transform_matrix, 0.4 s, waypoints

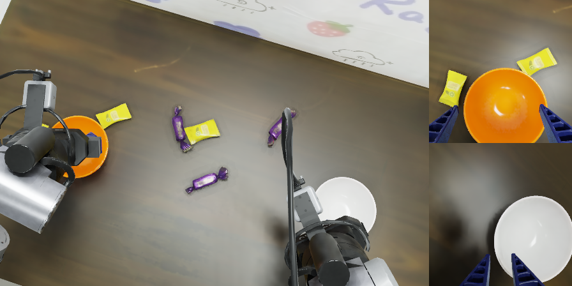R 295 -148 101, 42 10 -90, 65 -72 23, 24. L 311 319 112, 47 17 -86, 29 -96 -3, 86. Camera 174 3 1009, 22 7 -97, 30 -95 0
right matrix: 0.630 0.651 0.423 0.295 0.683 -0.724 0.098 -0.148 0.370 0.227 -0.901 0.101; gripper: 0.024
left matrix: 0.831 0.291 0.474 0.311 0.236 -0.956 0.173 0.319 0.503 -0.032 -0.864 0.112; gripper: 0.086

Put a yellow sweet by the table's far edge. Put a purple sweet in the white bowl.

right matrix: 0.632 0.653 0.418 0.295 0.685 -0.723 0.094 -0.148 0.364 0.226 -0.904 0.101
left matrix: 0.814 0.341 0.470 0.315 0.297 -0.940 0.168 0.334 0.499 0.003 -0.867 0.118; gripper: 0.103
